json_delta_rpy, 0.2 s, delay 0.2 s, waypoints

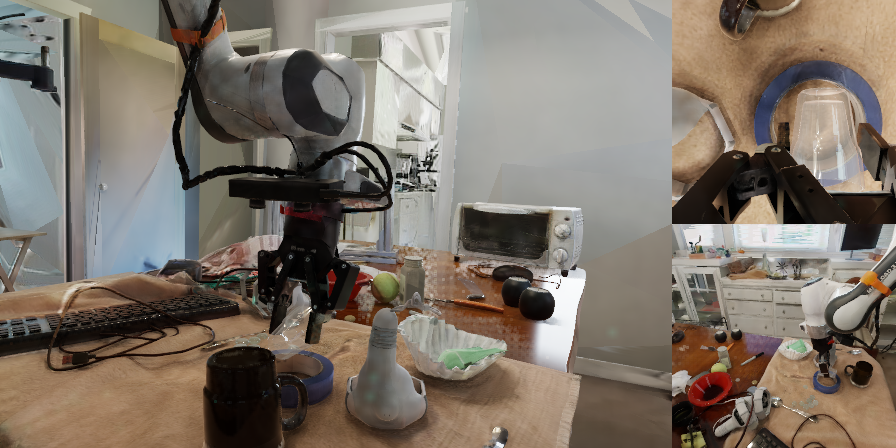R 485 40 76, -24 -8 -97, -28 96 -1, 47. Camera 159 -368 262, 69 72 -10, 73 -69 4

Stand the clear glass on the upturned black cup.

{"arm": {"position": {"x": -9.4, "y": 0.4, "z": 32.5}, "rotation": {"roll": 0.2, "pitch": 0.7, "yaw": 0.0}, "grip": 0.09}}
